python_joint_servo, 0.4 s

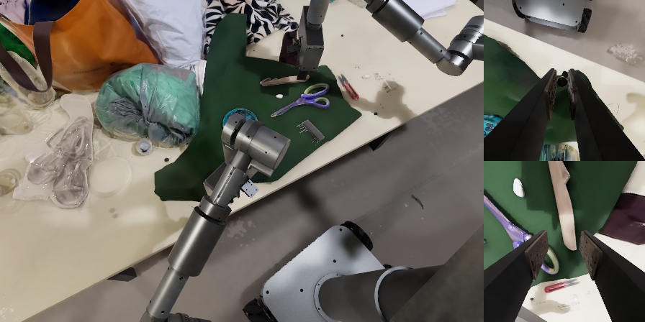R joints 154 -88 -91 -55 28 112 -27, 654 -219 64, 0 0 -100, 77 -63 0, 38. L joints 42 98 -58 -95 -40 115 101, 468 160 50, -1 -1 -100, -18 98 0, 12. Torso joints 227. Base. Camera 271 297 750, 33 -25 -91, -60 -80 0
right.servo_j([2.693, -1.544, -1.594, -0.966, 0.491, 1.950, -0.464])
right.gripper.move(0.038)
left.servo_j([0.740, 1.717, -1.010, -1.656, -0.706, 2.003, 1.754])
left.gripper.move(0.012)
torso.move(0.227)
base.move(0.000, 0.000, 0.000)

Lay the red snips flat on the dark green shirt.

right.servo_j([2.535, -1.550, -1.498, -1.184, 0.438, 2.041, -0.099])
left.gripper.move(0.006)
